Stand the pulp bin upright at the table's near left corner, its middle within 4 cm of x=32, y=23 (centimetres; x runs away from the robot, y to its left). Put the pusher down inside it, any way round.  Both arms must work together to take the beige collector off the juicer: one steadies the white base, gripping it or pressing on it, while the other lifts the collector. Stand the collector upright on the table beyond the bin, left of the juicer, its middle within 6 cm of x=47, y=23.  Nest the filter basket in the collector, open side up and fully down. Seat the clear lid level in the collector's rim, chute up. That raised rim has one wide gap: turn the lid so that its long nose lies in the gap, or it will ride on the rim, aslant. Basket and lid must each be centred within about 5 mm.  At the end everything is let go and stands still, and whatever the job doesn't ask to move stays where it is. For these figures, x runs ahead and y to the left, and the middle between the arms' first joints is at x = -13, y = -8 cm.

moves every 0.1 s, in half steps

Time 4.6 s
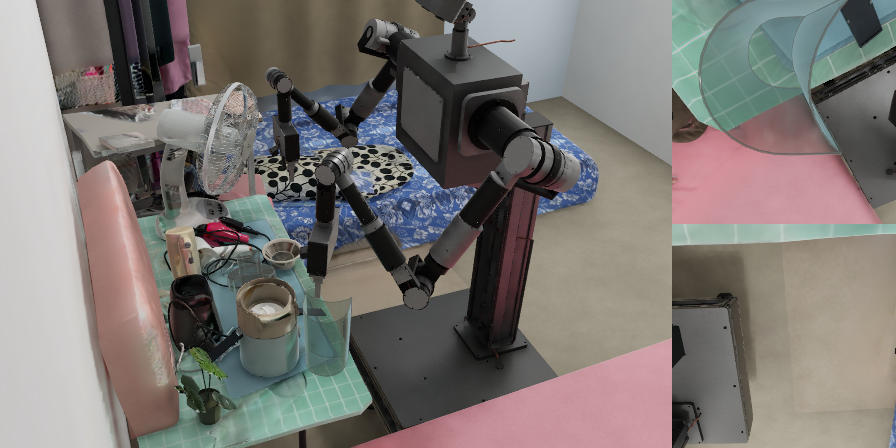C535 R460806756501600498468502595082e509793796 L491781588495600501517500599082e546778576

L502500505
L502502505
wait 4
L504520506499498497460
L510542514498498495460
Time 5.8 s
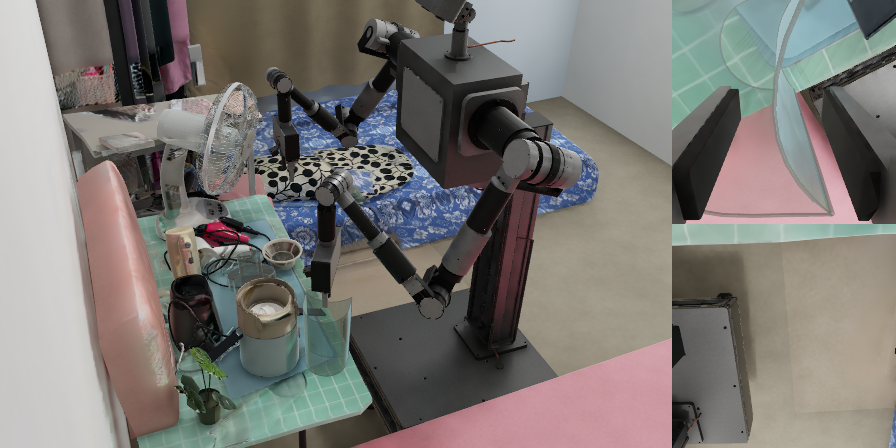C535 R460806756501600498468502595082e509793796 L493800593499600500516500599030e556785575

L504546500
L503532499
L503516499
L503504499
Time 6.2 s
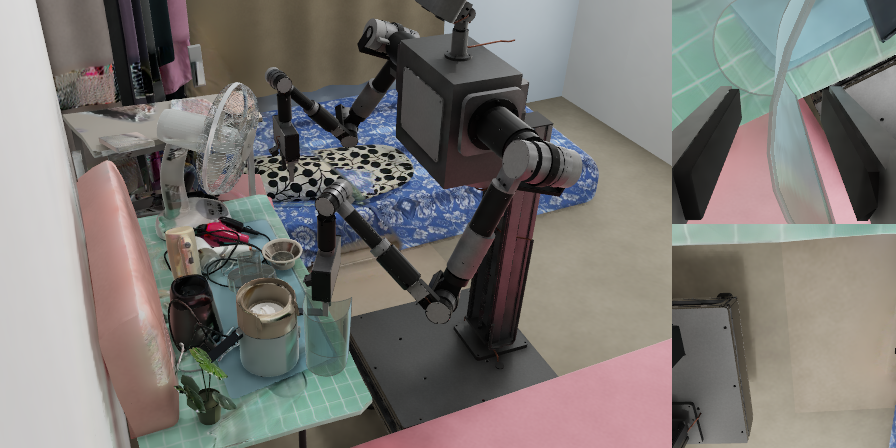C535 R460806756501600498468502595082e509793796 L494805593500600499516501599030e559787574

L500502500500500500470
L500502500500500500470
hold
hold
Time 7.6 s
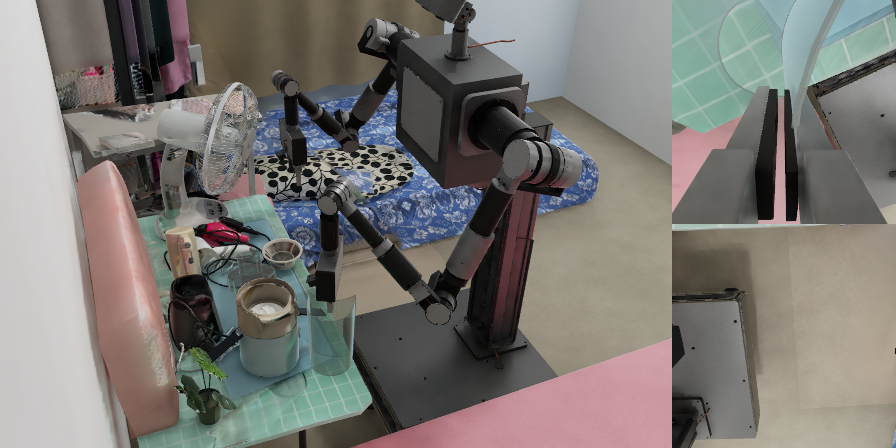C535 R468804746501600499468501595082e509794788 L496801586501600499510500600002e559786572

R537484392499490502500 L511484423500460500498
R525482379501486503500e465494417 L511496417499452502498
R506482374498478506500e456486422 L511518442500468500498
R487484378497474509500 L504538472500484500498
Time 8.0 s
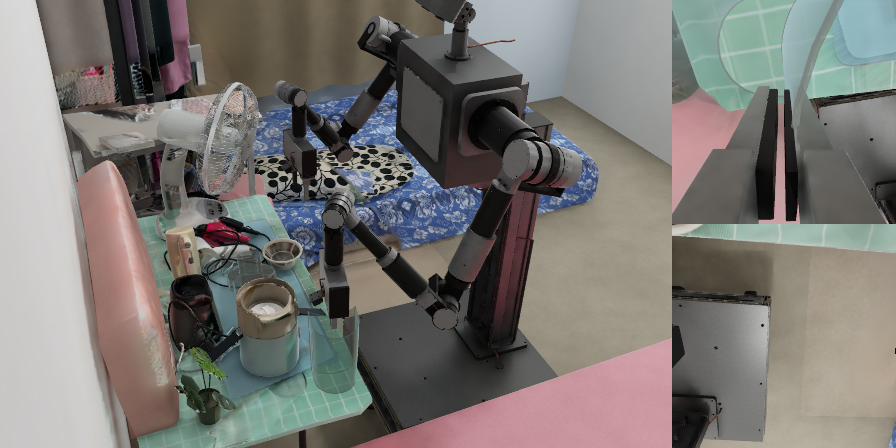C535 R472801721498600499456500590082e503793772 L498801572500600499483501598002e562787569

R481488389497474509500 L502534488500492500498e522514510
R476488397494472511500 L503522497e512510513
R480490427495480507500 L501512503
R488494453497488503500 L502504501
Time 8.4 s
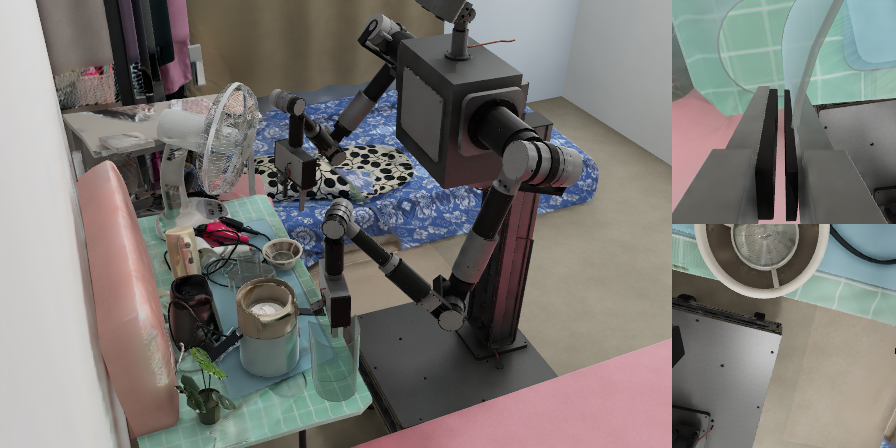C535 R467799702493600494442500581082e497790761 L498805571500600499480501598002e565789570

R494496476499494502500
R500498496
hold
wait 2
R494498476497492503500 L500500500500500500528
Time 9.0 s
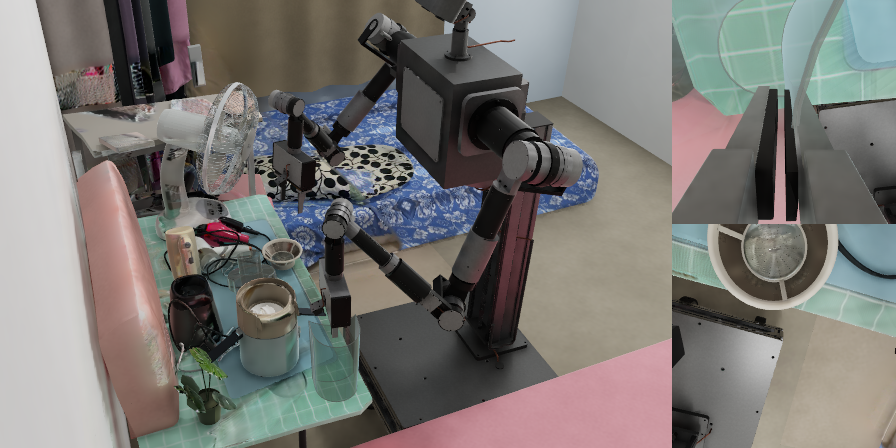C535 R466799699492599493440500580082e496789759 L498805571500600499480501598011e565789570

R486496450496486505500 L500500500500500500528
R483494419491480507500 L500474500500500500509
R479494394485472512500 L500450500
R485500386482470515500 L494418500
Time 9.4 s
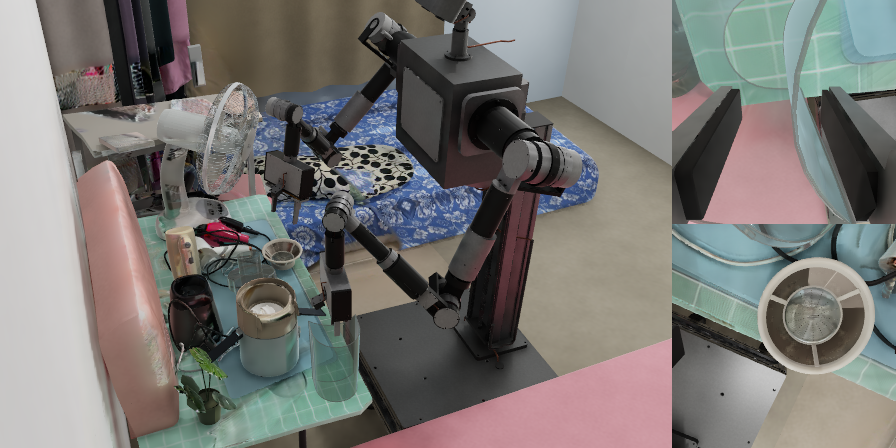C535 R462798680486597483427502568082e495787753 L499798571501600499481501598029e560786571

R488506376477470517500 L490392503
R498514378470470519500 L452400514496488511540
R506520379465470521500 L416418527493478519540
R514526381461472520500 L397446537492476521526
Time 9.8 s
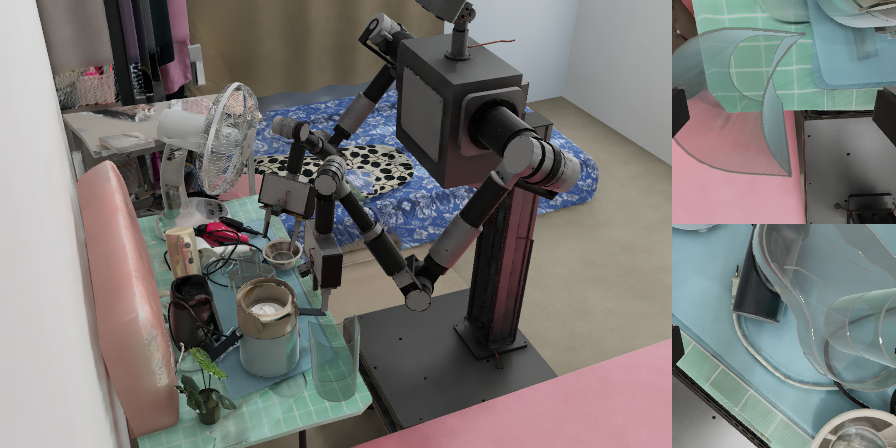C535 R461799652477586454412503548082e500789753 L487779575492600495469502595074e545777575

R518530383459472519500 L382470542493472525512
R518532394463474518500 L392480539494474523500
R516530404466478517500 L404482535493476519500
R511522429474484514500 L428486527495482513500e474474495
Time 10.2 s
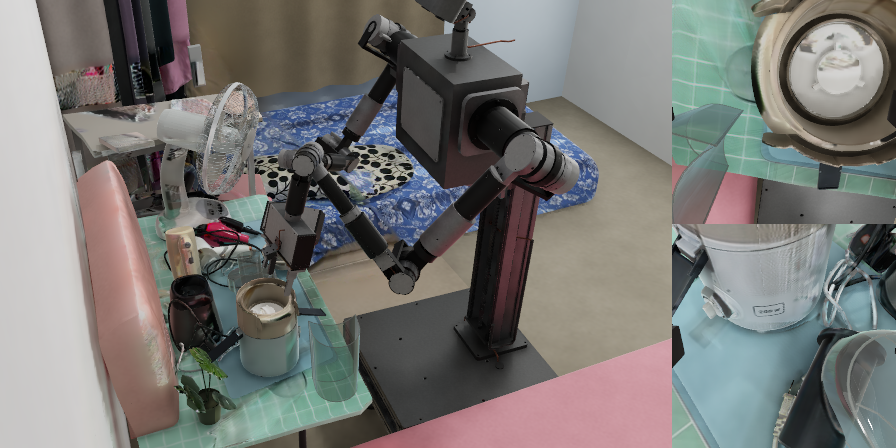C535 R464804628477565428405500530082e508794757 L464775583478597488451500587081e537771581

R508516456484490509500 L453490519497488509500e482478479
R504510478492494504500 L477494504496494505500
R501504496 L496498500
hold
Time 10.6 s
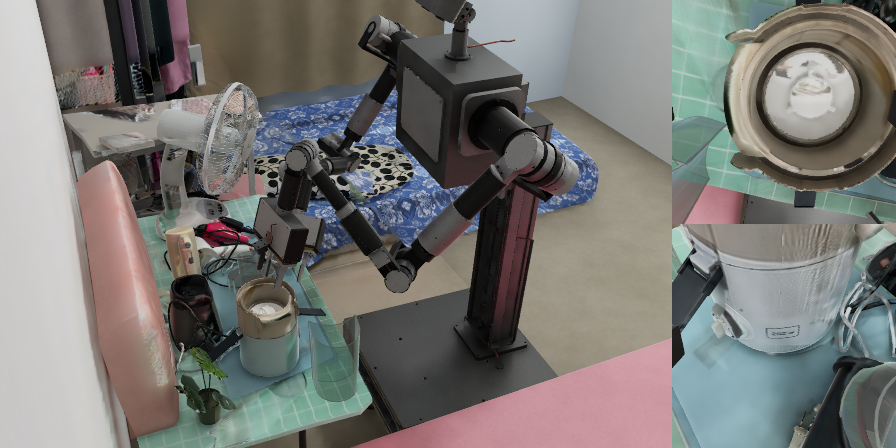C535 R465806624479561424404499526082e509795758 L460774585475596485448499585081e535769579

hold
hold
R497518486500500500460 L507516494503500492462
R492534469500500500460 L510534489507500486462
R491548454501500498474 L518556479515498478488
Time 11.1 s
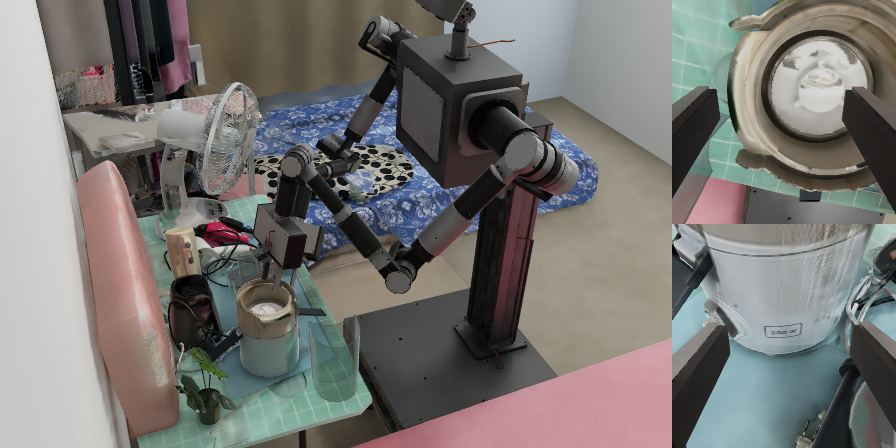C535 R464812620479561424404500527041e510795757 L461779583483598489447500585046e536769578

R492554446501498498485 L524570475519498471500e508500467
R494538457500498500494 L519576477515498476500e513504460
R495520468 L515576476511498481500
R497508484 L511564487506498489500
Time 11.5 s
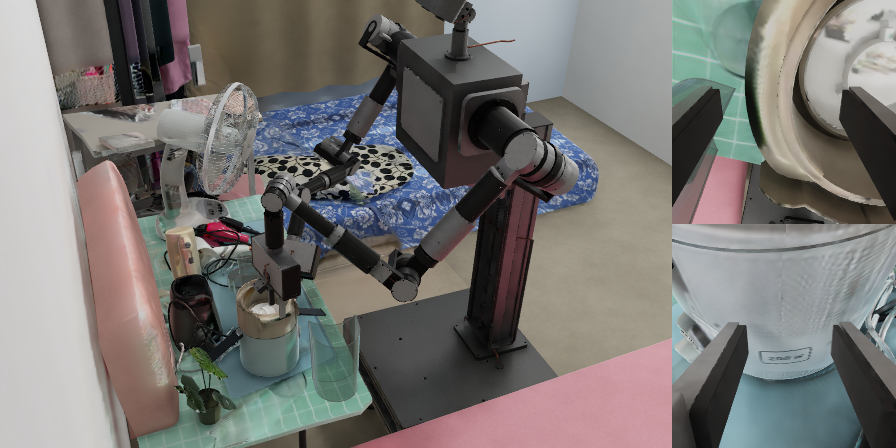C535 R462819612479561424403500526031e509793751 L465795578499600500446499584044e538770573

L504550495
L502540501
L502528501e511504483
L502514501e504500482
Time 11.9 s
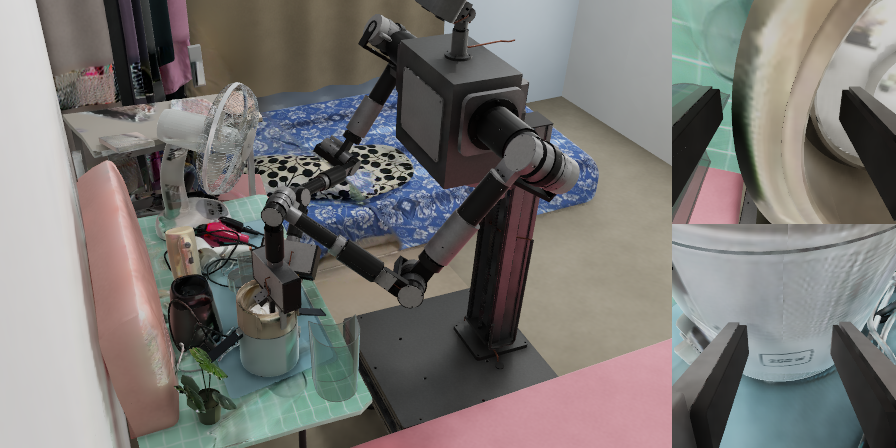C535 R462819612480561424403500526031e509793750 L465802578499600500446499584044e541773571

L501504496
L500500500
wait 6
R498504495
R498506495
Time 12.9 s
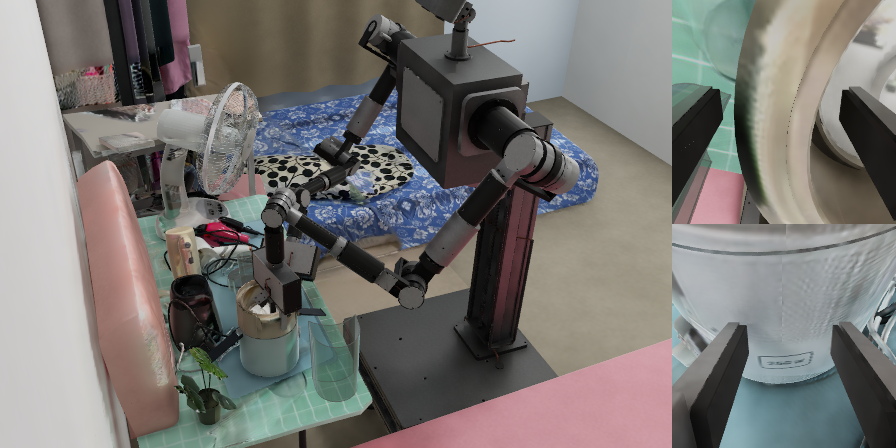C535 R462820611479561424403500526031e509793750 L465802578499600500446499584044e542773570

hold
R499500497
hold
R501502498
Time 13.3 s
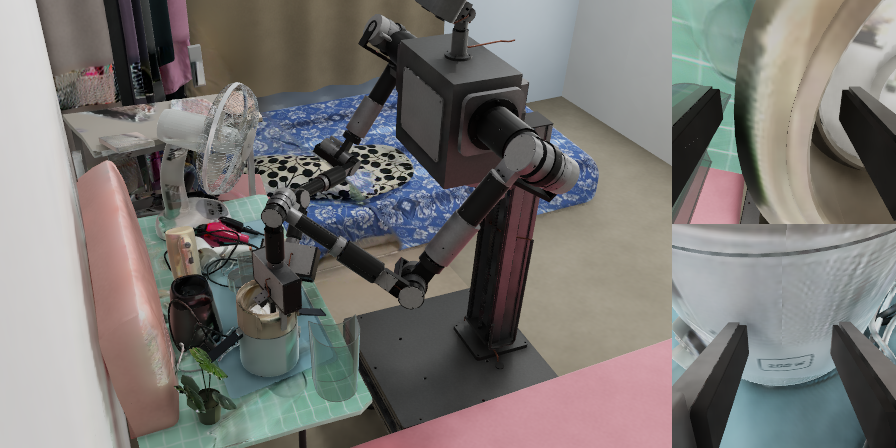C535 R461820611479561424403500526031e509793750 L465802578499600500446499584044e542773570

hold
R499502497
hold
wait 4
R501502498
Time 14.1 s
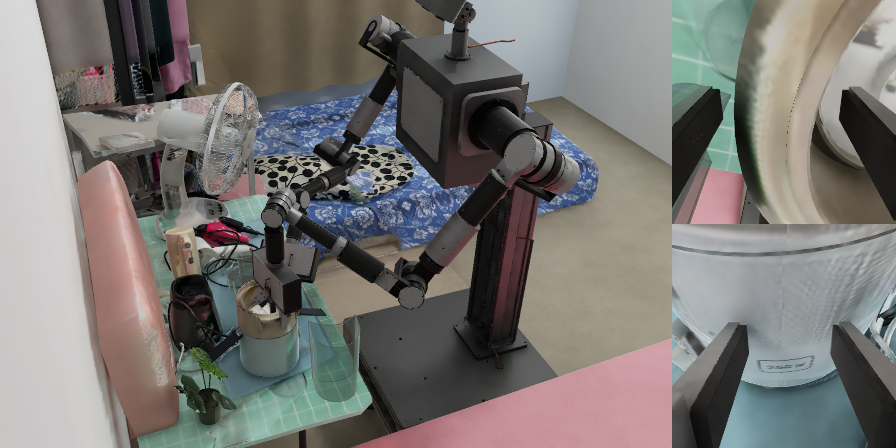C535 R461820611480561424403500526031e509793749 L465802578499600500446499584044e542773570

hold
hold
hold
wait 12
L500500500500500500460
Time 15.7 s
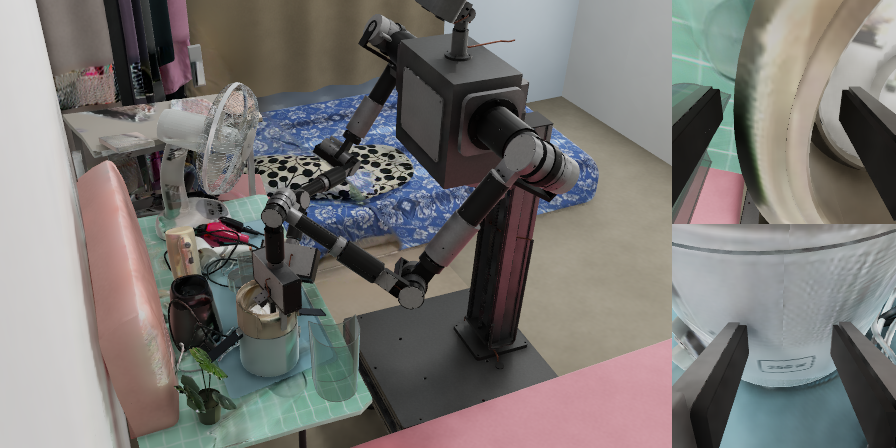C535 R461820610480561424403500526031e509793749 L465802578499600500446499584031e542773570

L501500498500500500460
L500500500500500500482
L500500500500500500484
L500500500500500500484
L500500500500500500484
L500484500
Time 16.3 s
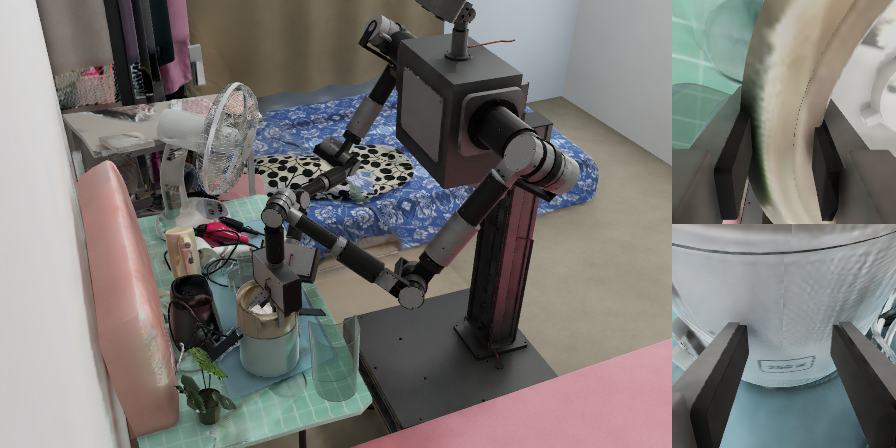C535 R462820610480561424403500526031e509793749 L466802578500600500446500584016e541772570

L500470500
L498460499
L498452499
L500432483500502500490
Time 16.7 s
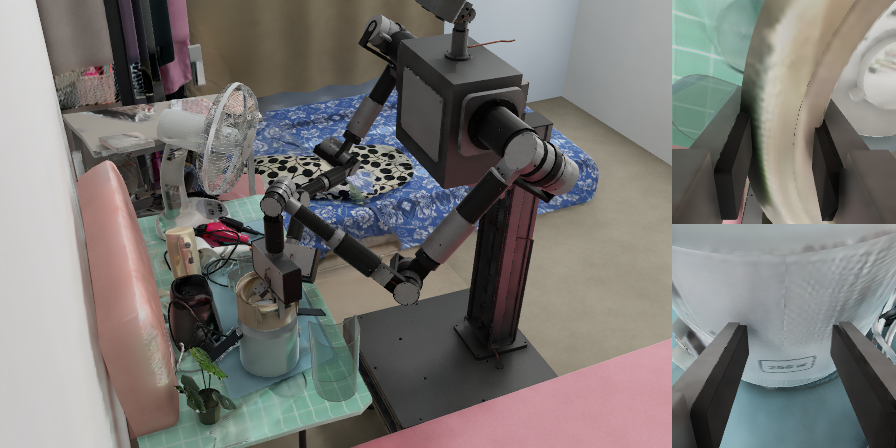C535 R462820610480561424403500526031e509793749 L466793577501600500446500584016e539769569

L500416464500504500490e471456464
L503450422499508502490e494466436
L507486383499512502490
L513498373500512500490
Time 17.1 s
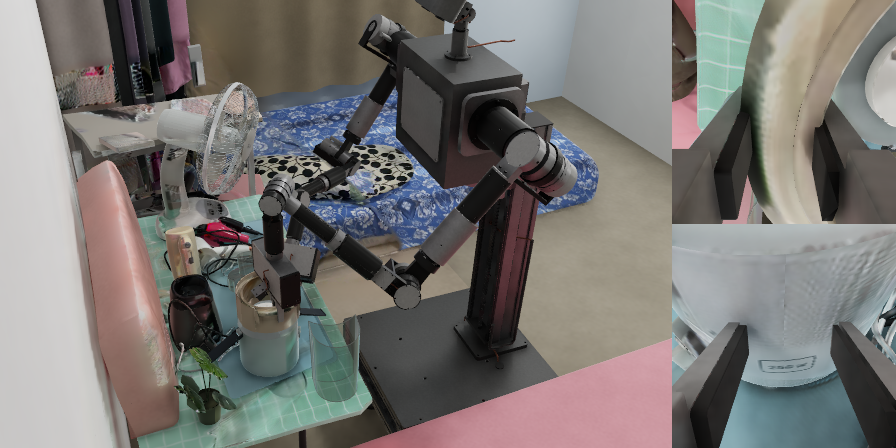C535 R462820610480561424403500526031e509793749 L468785560500600500453500588016e538763557

L513498373500512500490
L512522381498510499490
L512546392498508499490
L509582435
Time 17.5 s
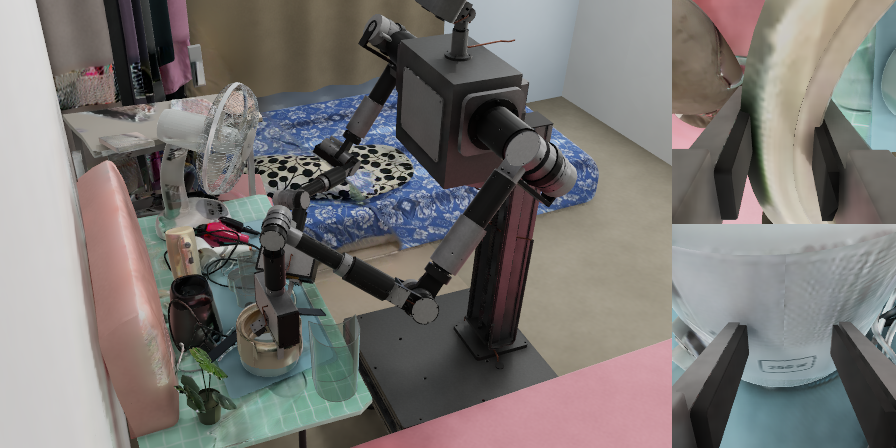C535 R462820610480561424403500526031e509793749 L469791536499600500460500592016e545761544

L506614477
L506626496
L506628500
L506616502
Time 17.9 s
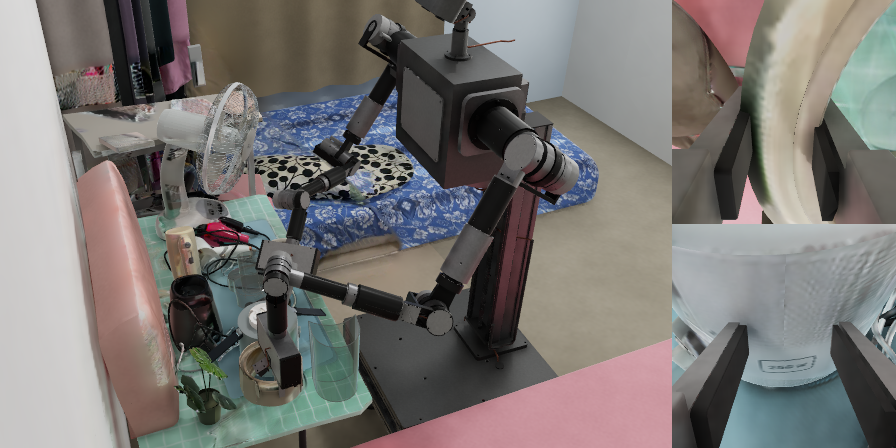C535 R462820610480561424403500526031e509793749 L469817535499600500460499592016e553769545

L506606500
L504576500
L506552502
L502534501
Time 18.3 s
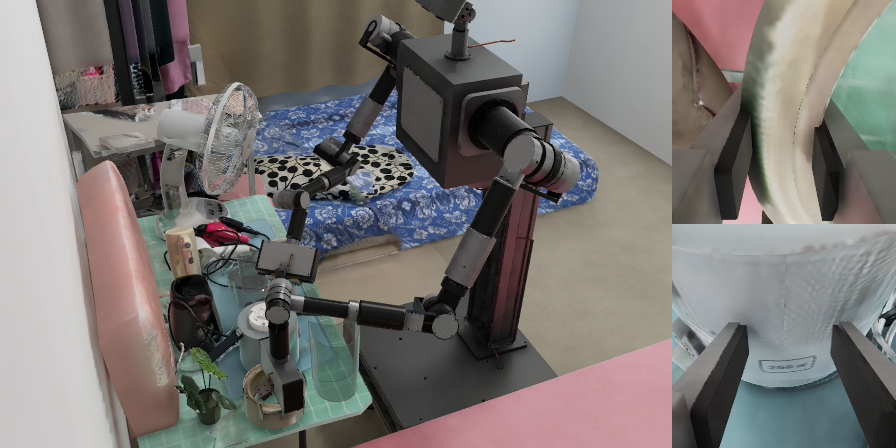C535 R462820610480561424403500526031e509793749 L470832534500600500460500591016e556773546

L502524501
L500510500
hold
hold
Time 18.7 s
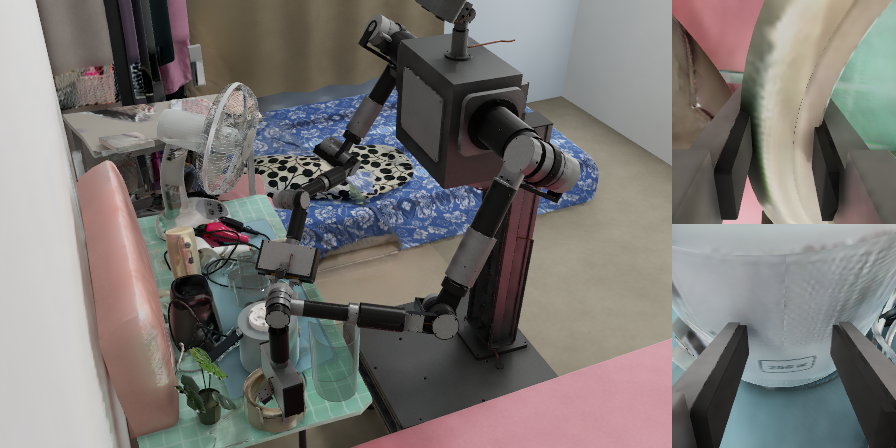C535 R462820610480561424403500526031e509793750 L470835534500600500459500591016e557773547

hold
hold
R505486517 L500500500500502500524
R509472533 L500500500500502500524
R510458559504502500540 L500480500500500500511
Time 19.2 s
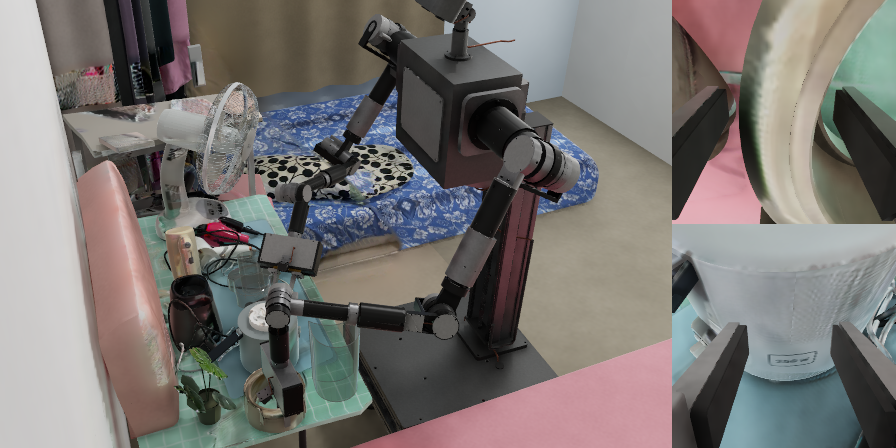C535 R464815615480562424403500525044e509793752 L470834534500600500460500592039e557773546

R511448579507504498540 L500460500
R504450593516512491526 L497438501506498507540
R495460607529520485511 L497420503512498513540
R490460609533522485500 L495416502524496528515
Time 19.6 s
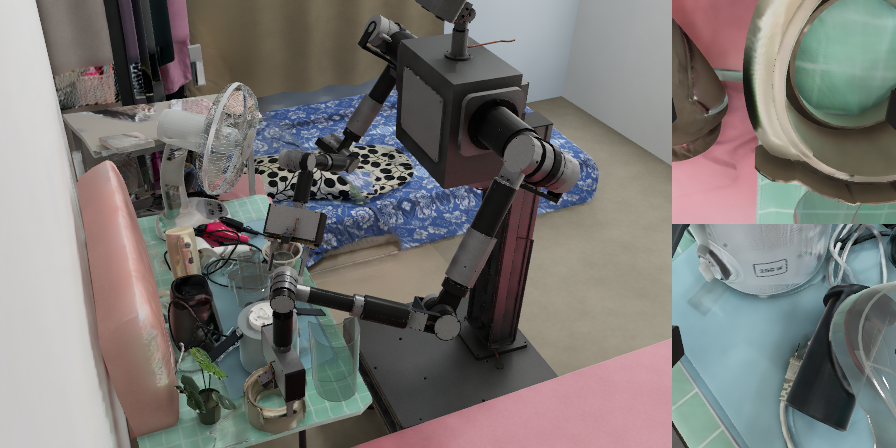C535 R465808637479576439407504536082e507793756 L469819536492599508460490591080e558773545

R488464608536524483500 L492418505535496538500
R486466608539526482500 L496428500532494535500
R484462607537526482500 L499442502528494529500
R487464598534522483500 L499456502520498520500
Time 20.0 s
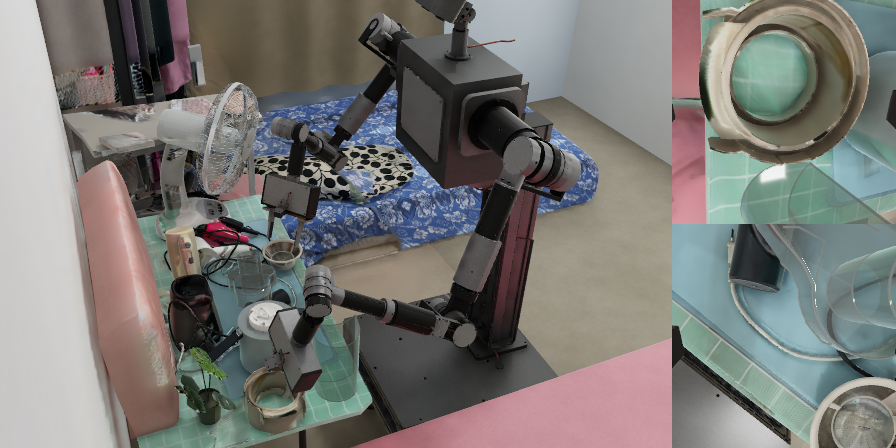C535 R463801662483593468416503554082e498788751 L468805537468590529463460584081e565777544

R488468585531520486500 L500472500514498514500
R491478560521516491500 L500486500508498507500
R492484540513510494500
R495492519508504496500
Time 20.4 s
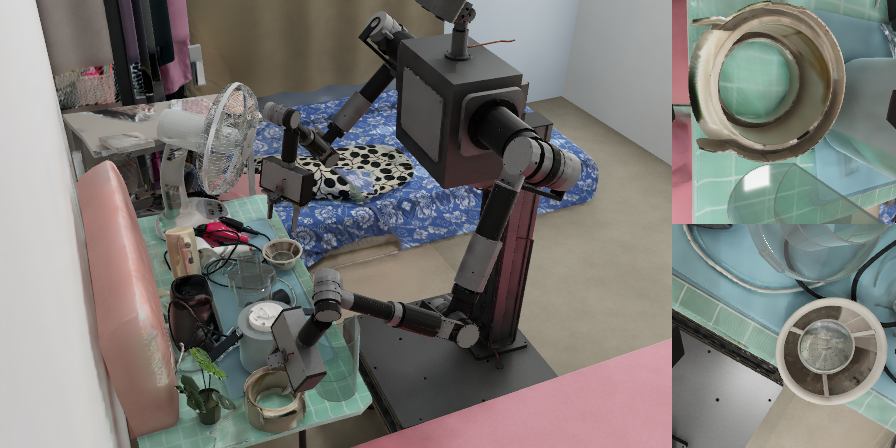C535 R461797674487598484422500563082e492784747 L468802536463587533464454581081e567778545

R497496503
hold
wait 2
R506502519501506498500 L494492521
R511504540501512496500 L490484543
